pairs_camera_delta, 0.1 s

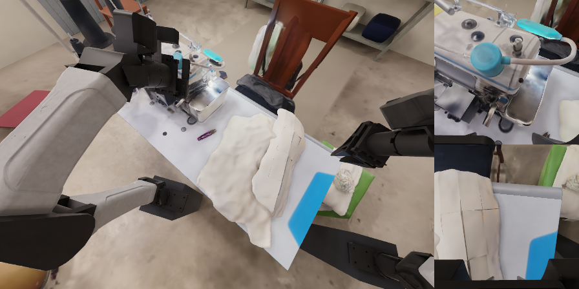R 384 40 429, 6 5 100, 82 56 -7, 30. L -137 -183 465, 18 -40 90, 97 22 -9, 74. Camera 586, 0 -40 -92

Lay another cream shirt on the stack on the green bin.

R: position x=-34 y=+52 z=+22 rotation rx=+4.4 ry=-3.5 rz=-0.7 grip=+9 | L: position x=+0 y=+0 z=+0 rotation rx=-0.1 ry=+0.0 rz=+0.0
